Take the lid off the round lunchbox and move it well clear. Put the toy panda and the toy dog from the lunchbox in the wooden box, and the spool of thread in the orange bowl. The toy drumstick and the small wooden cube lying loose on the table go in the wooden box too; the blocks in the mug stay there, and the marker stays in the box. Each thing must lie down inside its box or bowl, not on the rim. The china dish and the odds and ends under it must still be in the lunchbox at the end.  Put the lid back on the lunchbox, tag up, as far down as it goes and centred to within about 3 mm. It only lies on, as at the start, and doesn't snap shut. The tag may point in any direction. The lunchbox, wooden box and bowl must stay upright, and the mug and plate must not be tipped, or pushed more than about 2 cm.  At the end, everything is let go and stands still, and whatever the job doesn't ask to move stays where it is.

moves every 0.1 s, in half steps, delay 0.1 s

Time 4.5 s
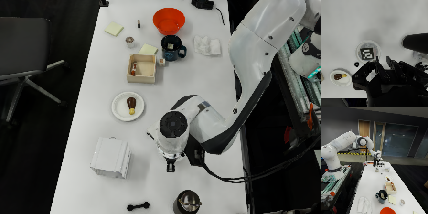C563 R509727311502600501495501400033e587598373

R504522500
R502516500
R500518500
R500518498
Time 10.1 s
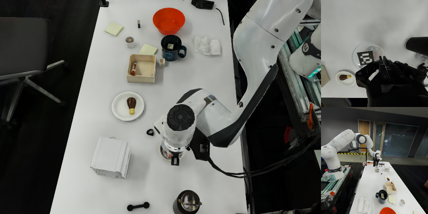C563 R515725320502600503493503400011e589589378

R601474646494496503490
R601470648494496505490
R590478631495496507490
R576490614495496509490
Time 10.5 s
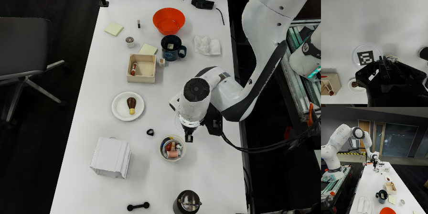C563 R528726339504600502493502400011e592579385

R549516576497496508490
R526540544497496508490
R501560516497494508490
R486576499497494508490
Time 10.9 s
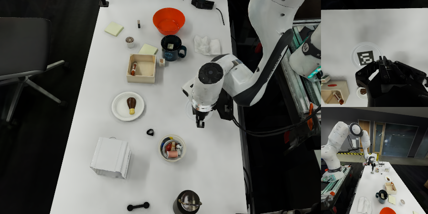C563 R539731353504600501492501400011e594575389

R475582492499494508490
R469582487499494510490
R462568483499496510490
R458554482499496510490
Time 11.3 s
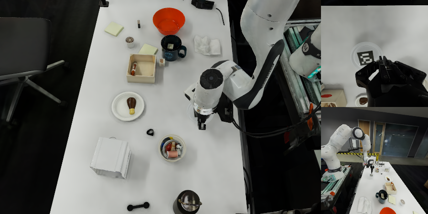C563 R542743354505600501493501400011e590581387

R456542482499496510490
R456534484499496510490
R456520484499496510490
R459510486499496510490
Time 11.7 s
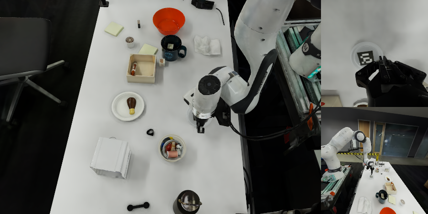C563 R541750354505600501493501400011e586587385

R461502485499496510490
R463500485499496510490
R465500487499496510490
R465500487499496510490
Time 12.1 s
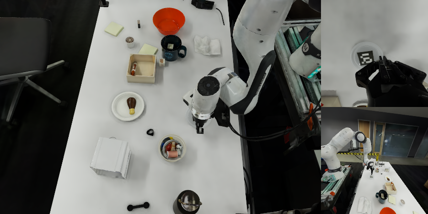C563 R540751354504600500494501400011e586588385

R471500489499498508490
R481500492
R490500495
R496500498
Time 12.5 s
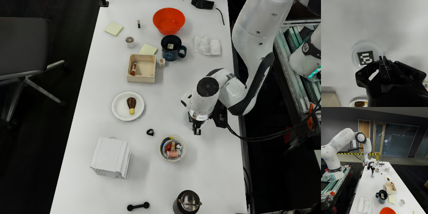C563 R537751352501600500496500400011e586589384

hold
hold
R502500502500500500522
R502500502500500500522
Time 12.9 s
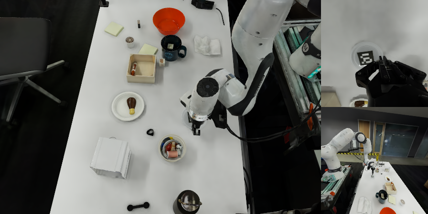C563 R536751352500600500495500400011e586590384

R502498502500500500521
R502498502500500500511
hold
R502496500
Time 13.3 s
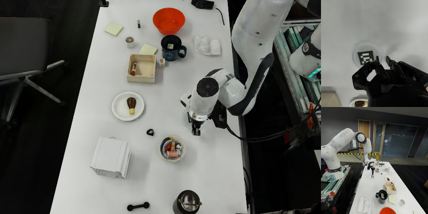C563 R536751352500600500495500400032e586589384

R504474502
R508452501
R508428503
R512406505
R519374506
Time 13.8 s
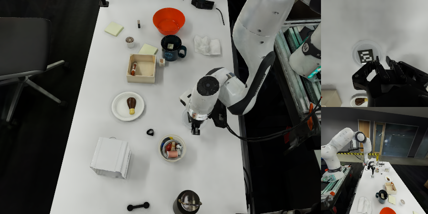C563 R535748352499600499495499400032e587587384

R523352508
R505348488499496494500
R487352467495492492500
R454398434491486491500
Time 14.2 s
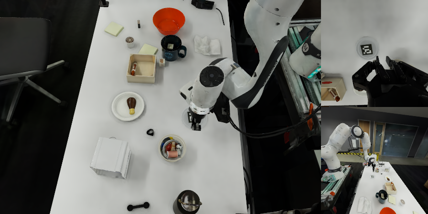C563 R532731350497600500496499400032e593577387

R425444406487478491500
R404484386483474491500
R388512373481472490500
R395538381481474490500
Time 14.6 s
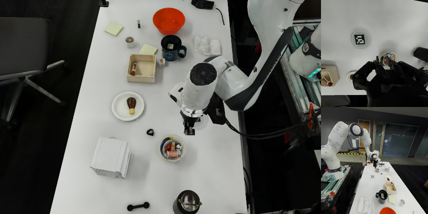C563 R522719337497600495505496400032e594575389

R404554390481478490500
R432570418485484489500
R456580440489490489500
R477558462491494491500
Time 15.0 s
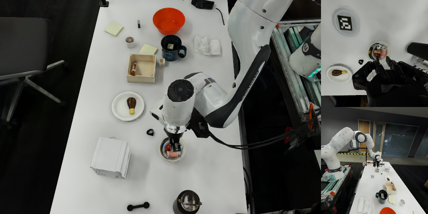C563 R509726324498599490514490402032e586589386

R488534473493496491500
R494508478493496493500
R496492480495496494500
R501486484495496494500
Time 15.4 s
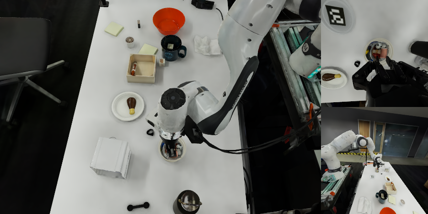C563 R507734322499599488515488402032e582597384

R505488486495496492500
R505492490495496494500
R504496496498496496500
hold
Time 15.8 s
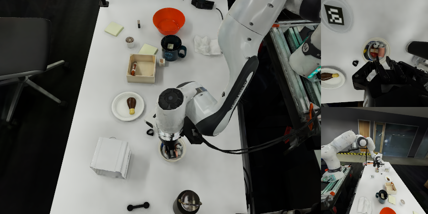C563 R507732320501599487516487402032e582597384

hold
hold
hold
hold
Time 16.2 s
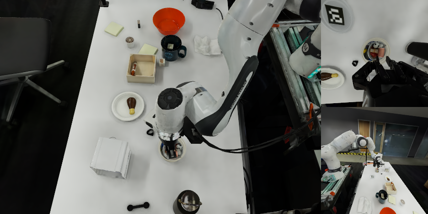C563 R507732320502599487517487402032e582597384

hold
hold
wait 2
R500502498500488500500
R500506498500476500500
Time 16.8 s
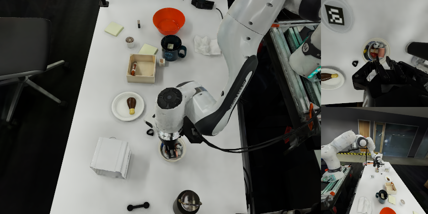C563 R507732320503599486517486402032e582597385

R500512498500478500500
R498518500500486500500
R496516502502492500500
R496518502
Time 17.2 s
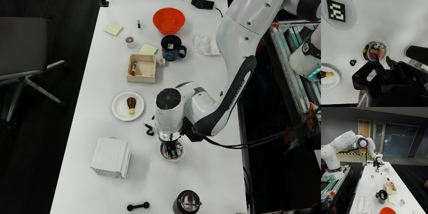C563 R508734319505599486526485405032e581598385

R496518500
R496514500
R496510500
R496506500
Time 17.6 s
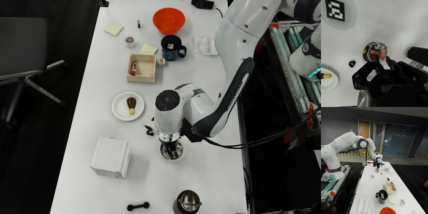C563 R508735319505599486526485405032e581600385

R494502501
R494502503
R496502502
hold
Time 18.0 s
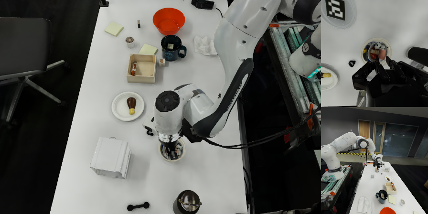C563 R508736319505599486528485405032e580601385

hold
R500506498
R500510496
R500514496
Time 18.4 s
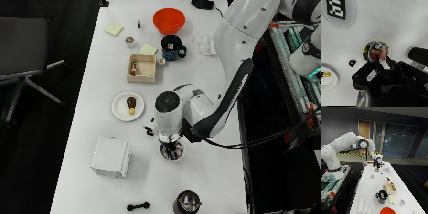C563 R508736320505599487528486405032e580601385

R500518496
R502518496
R502516496
R500510496
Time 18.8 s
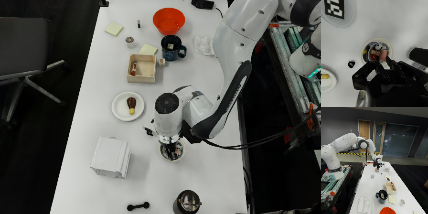C563 R508739319505599487528486405032e580603385

R498506496
R498502498
R498502498
R498502498
R498502498
R498502498
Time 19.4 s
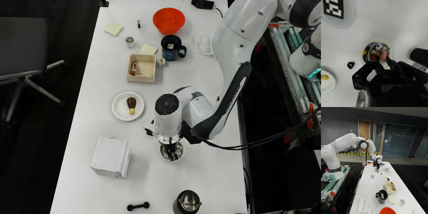C563 R508739319506599487528486405032e580603384

hold
R496502498
R496502500
R496502500
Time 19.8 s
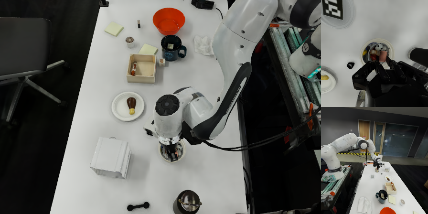C563 R508739319505599487527486405032e580603384

hold
hold
hold
hold
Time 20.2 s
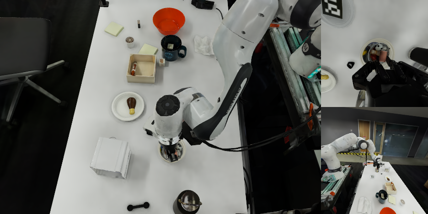C563 R508739319505599487527486405032e580603384

hold
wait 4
R502502502500500500468
R502502502500500500468
R502502502500500500471
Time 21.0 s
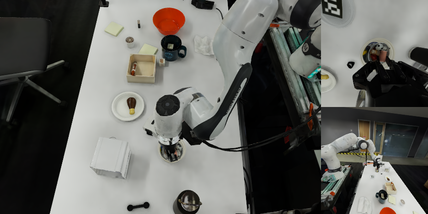C563 R508740319504599487527486405027e580603384

R502500502500500500475
R502500502500500500475
R502500502500500500475
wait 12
R504482504
R505464508
R507448509
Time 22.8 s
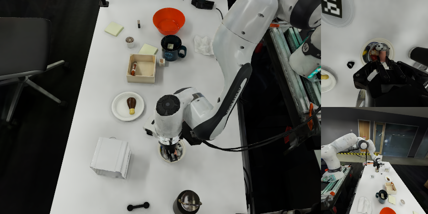C563 R508740319504599487527486405025e580603384

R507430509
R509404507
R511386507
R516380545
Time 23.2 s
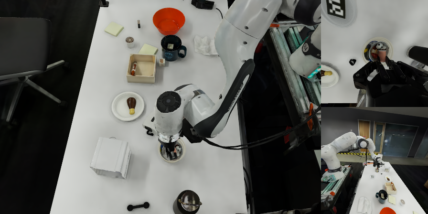C563 R506734319502599487528487405025e581599385

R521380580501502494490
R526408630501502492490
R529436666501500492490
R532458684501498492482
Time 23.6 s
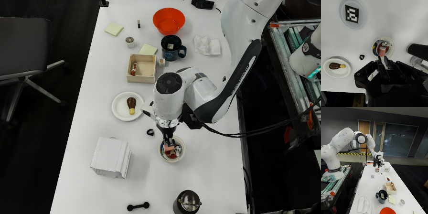C563 R504722331500599489526489404015e584588391

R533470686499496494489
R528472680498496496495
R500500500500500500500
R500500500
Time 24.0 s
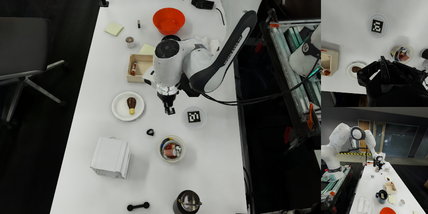C563 R506721361503600492524491403001e586581402

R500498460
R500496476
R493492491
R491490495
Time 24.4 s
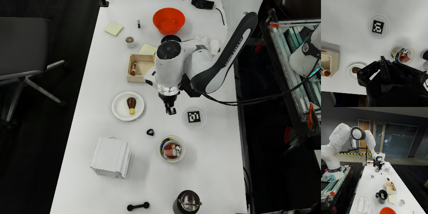C563 R506723359502600492525492404001e586581402

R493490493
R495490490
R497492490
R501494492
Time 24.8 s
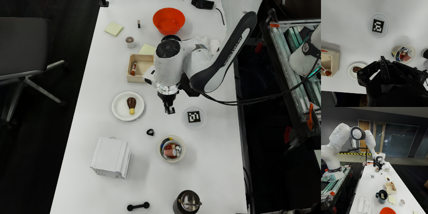C563 R505722359502600492524492403001e586581402

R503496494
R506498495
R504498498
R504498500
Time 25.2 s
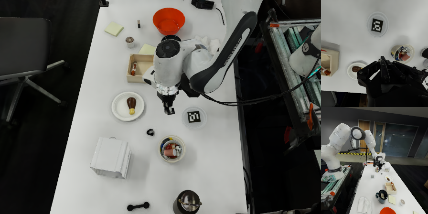C563 R505722358502600491524491403001e586581401

R504498502
R502498502
R502498502
hold
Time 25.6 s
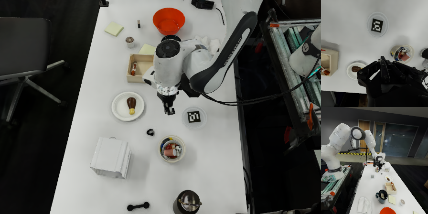C563 R505722358502600491525491404001e586581401

hold
hold
R500498476504504496514
R500498450505508493506
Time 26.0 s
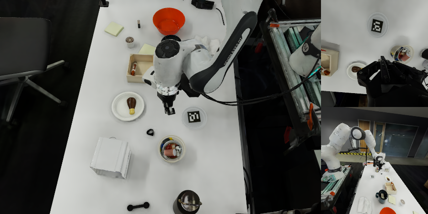C563 R506721358503600491525491404002e586581401

R496500408507516489514
R493504374509522487505
R487512353513526485520
R482522345515528485511
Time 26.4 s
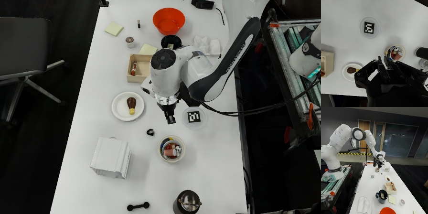C563 R508718345509599494520492402018e586583395

R475534360515528485519
R471542374515528487509
R472564416511522493509
R473582450508516497500
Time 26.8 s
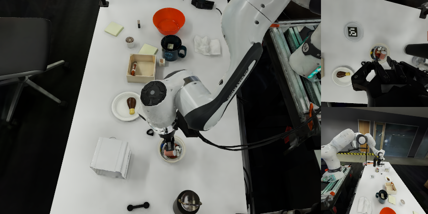C563 R509718321518598498509497400038e584594383

R476576482506512499500
R476558500506510501500
R476536506506508501500
R480520504504508504500
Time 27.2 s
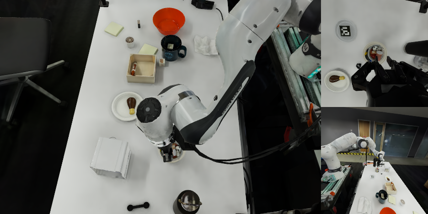C563 R508725319519598499507497400038e582602379

R484514503504508504500
R486516503504506504500
R490518503504506504500
R494516503
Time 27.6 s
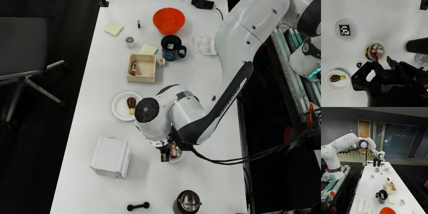C563 R506726319519598499505498400038e582603378

R496512500
R496506500
R494500501
R496498502
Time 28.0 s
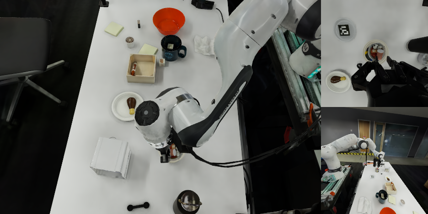C563 R506728319518598500503500400038e582605377

R496498502
hold
hold
hold
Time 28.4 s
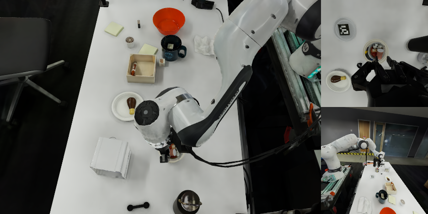C563 R506727319518598500503499400038e582605377

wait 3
R502516504502502500500
R501530506502504500500
R500530504
R500534502
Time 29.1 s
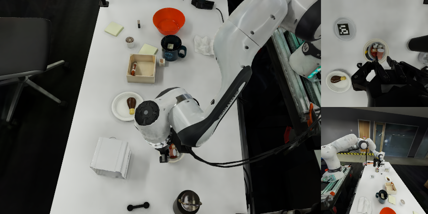C563 R506729319518598500502500400038e582606377

R502532500
R500524498
R500522498
R498520498
